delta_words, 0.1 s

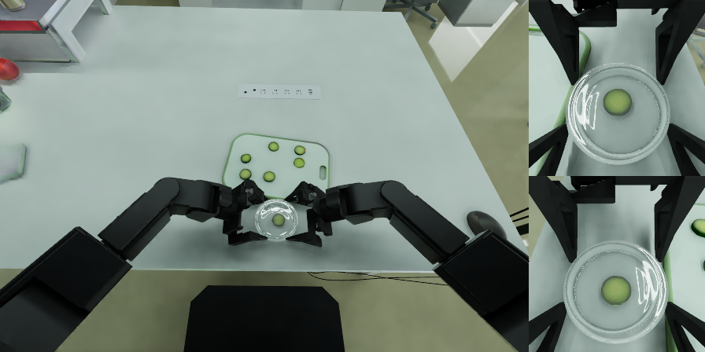R 74 555 195, -79 62 1, 1 0 100, 98. L 6 554 196, 79 61 -1, -1 0 -100, 98. Base. Camera 577, 2 87 49, 100 -2 0

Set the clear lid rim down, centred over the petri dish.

R near 1 open 2 L right 1 near 1 tipaway 0 open 2 B500500500
